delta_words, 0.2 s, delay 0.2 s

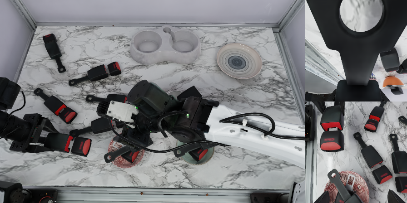R -95 546 190, -72 69 11, 19 4 98, 73. L -303 595 165, 47 88 -5, 16 -3 99, 48. Camera 720, -1 90 44, 100 1 0

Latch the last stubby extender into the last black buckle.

R right 136 up 2 away 76 tipnear 2 cw 13 tipright 12 open 1 L left 28 down 100 near 19 cw 1 tipleft 3 close 44
